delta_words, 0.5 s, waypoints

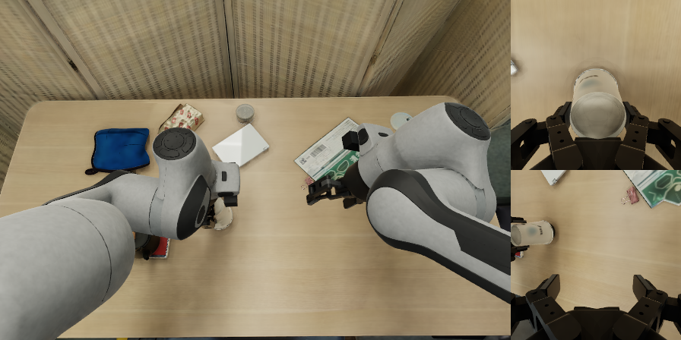R 149 673 239, -39 92 -2, 92 39 4, 85. L -116 786 263, 5 100 0, 5 0 -100, 57. Camera 880, -1 91 42, 100 1 0

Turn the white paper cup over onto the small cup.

R right 0 tipaway 0 open 1 L right 3 down 13 away 4 tipnear 1 tipleft 2
